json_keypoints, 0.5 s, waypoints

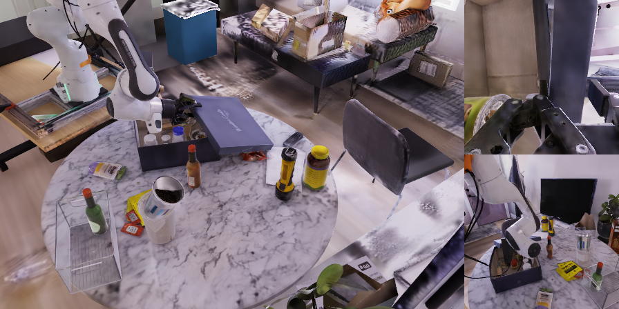R 519 183 154, 26 90 -36, 28 29 91, 48. Camera 1427 -648 972, -50 57 -65, 75 66 0
{"arm": {"points": [488.6, 75.2, 197.7, 510.0, 172.7, 123.0, 529.0, 192.5, 185.1]}}

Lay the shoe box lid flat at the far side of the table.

{"arm": {"points": [491.8, 76.8, 193.2, 519.7, 181.7, 140.9, 525.3, 187.4, 159.2]}}
